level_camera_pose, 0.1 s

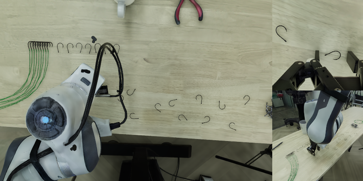R -155 739 -106, 0 100 0, -99 0 -13, 54. Camera 751, -2 99 -15, 100 2 0
R461685223500600500401500487054

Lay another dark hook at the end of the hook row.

R461685223500600500401500487014
